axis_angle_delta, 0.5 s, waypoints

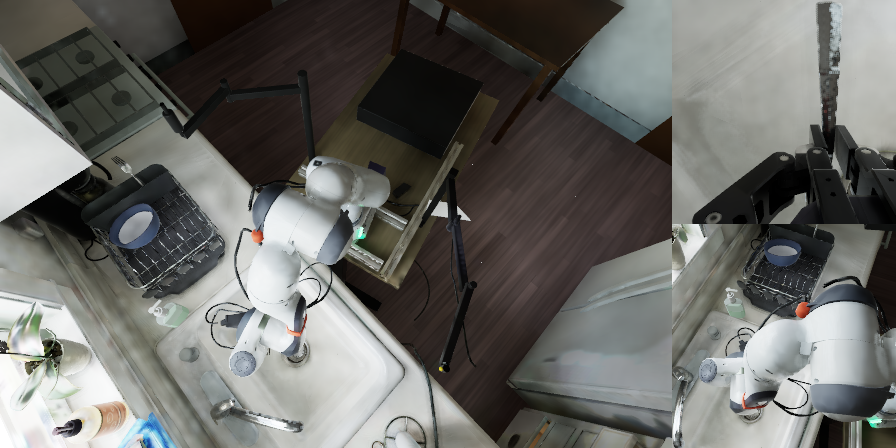R 487 -32 -83, -23 -21 -95, -68 73 0, 15. Camera 429 238 1131, -33 -21 -92, -54 84 0

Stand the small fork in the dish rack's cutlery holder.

position: -2.2 -1.5 18.0; rotation: 0.13 -0.33 -0.93 30.3; gripper: 0.0
